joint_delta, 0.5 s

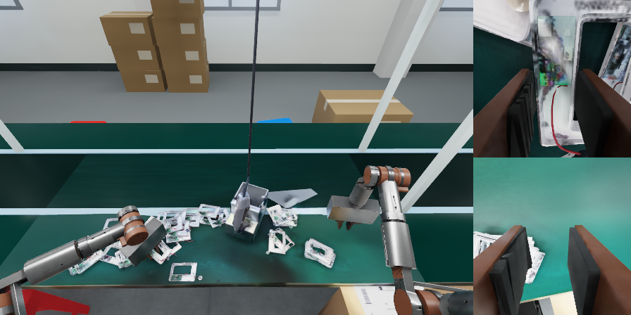R joints -72 86 111 -93 -5 107 0, 618 -398 128, 7 -8 -99, -18 -98 6, 23. L joints -102 -74 134 -92 -17 86 -111, 555 317 29, 8 2 -100, 82 -57 6, 24. Torso joints 581. Base. Camera 153 1 865, 75 0 -66, 0 -100 0

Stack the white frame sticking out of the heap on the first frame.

R500500500500500500500499 L508498506479508513488496 B500500500
